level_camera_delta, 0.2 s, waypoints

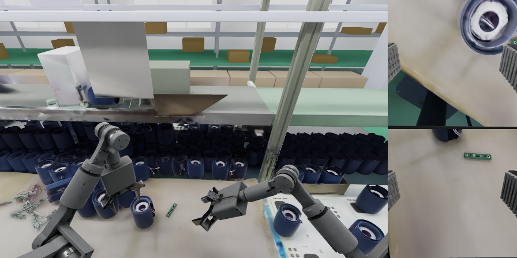R 18 603 390, -64 73 24, 36 0 93, 81. L -246 603 418, -1 100 -1, 77 1 64, 81. Base. Camera 790, 0 55 84, 100 0 0

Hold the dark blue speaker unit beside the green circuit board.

R500500500500500500500 L500500500 B510499500
